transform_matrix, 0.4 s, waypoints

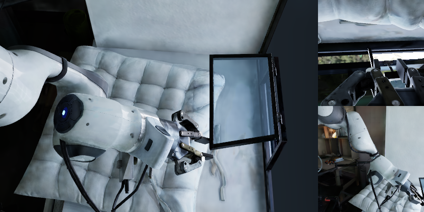R 723 -50 127, 71 -26 -65, 40 91 8, 32. Camera 489 -296 920, 21 43 -88, 90 -43 0
matrix: -0.577 0.401 0.711 0.723 0.318 0.913 -0.256 -0.050 -0.752 0.079 -0.655 0.127; gripper: 0.032

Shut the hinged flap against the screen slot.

matrix: -0.624 0.412 0.664 0.737 0.344 0.908 -0.240 -0.054 -0.701 0.079 -0.709 0.082; gripper: 0.030
